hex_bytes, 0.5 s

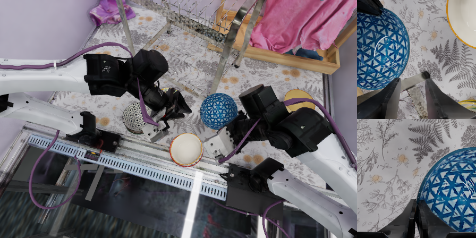R 145 550 213, -49 85 20, -48 -46 75, 4. L 18 510 245, 71 61 -34, -70 67 -26, 25. Camera 705, 0 91 41, 100 0 0

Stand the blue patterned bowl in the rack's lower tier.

85C84C87F8C5850725FFF7FB8078047FD7F97F5BB7
